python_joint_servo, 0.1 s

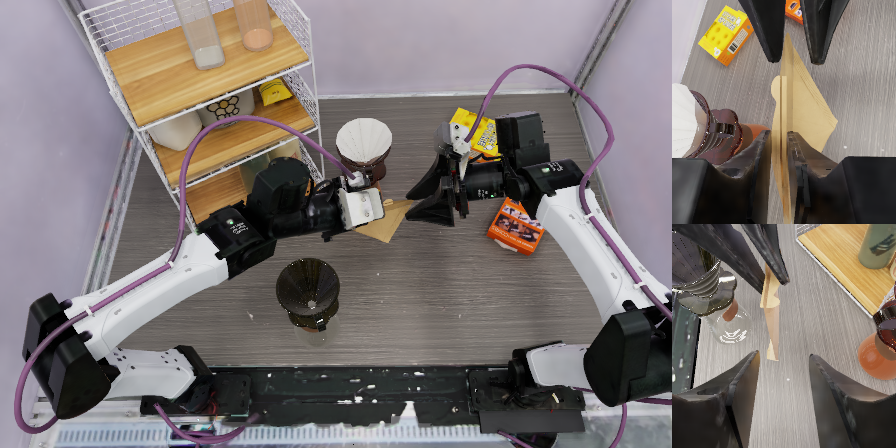R joints 12 74 64 -36 -68 -40, 254 -96 264, 5 96 -26, 99 -8 -8, 39. L joints -48 72 60 -10 18 35, 245 -20 269, 36 -86 -36, -88 -19 -43, 11. Camera -179 6 958, 50 3 -87, -1 -100 -4
right.servo_j([0.206, 1.292, 1.123, -0.630, -1.194, -0.692])
right.gripper.move(0.039)
left.servo_j([-0.841, 1.253, 1.047, -0.174, 0.308, 0.604])
left.gripper.move(0.011)

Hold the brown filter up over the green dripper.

right.servo_j([0.206, 1.287, 1.119, -0.624, -1.206, -0.689])
right.gripper.move(0.040)
left.gripper.move(0.007)
